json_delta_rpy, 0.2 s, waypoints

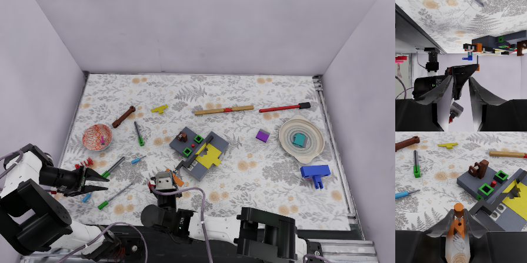R 235 121 122, 99 12 -12, 13 -99 8, 11. L 187 332 131, 1 -64 -77, 100 2 0, 23. Camera -5 10 909, 46 2 -89, 2 -100 0

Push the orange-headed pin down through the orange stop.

{"right": {"position": {"x": 0.0, "y": -3.8, "z": -13.1}, "rotation": {"roll": -2.4, "pitch": 0.4, "yaw": 0.0}, "grip": 0.00}, "left": {"position": {"x": 0.0, "y": 0.0, "z": 0.1}, "rotation": {"roll": 0.0, "pitch": -0.1, "yaw": 0.0}}}
